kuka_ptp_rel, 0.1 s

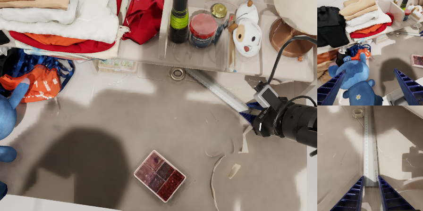R joints -70 -55 109 -64 -13 -23 -26, 472 -200 15, 39 59 -71, 84 -55 0, 32. L joints 65 51 68 -129 125 52 135, 247 421 343, 76 -30 -58, -36 -93 2, 103. Camera 150 2 882, 33 5 -94, 14 -99 0

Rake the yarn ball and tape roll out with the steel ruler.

R: PTP_REL {A1 -0.48, A2 0.49, A3 0.63, A4 0.73, A5 0.45, A6 -0.79, A7 0.51}
R: GRIP(0.0)
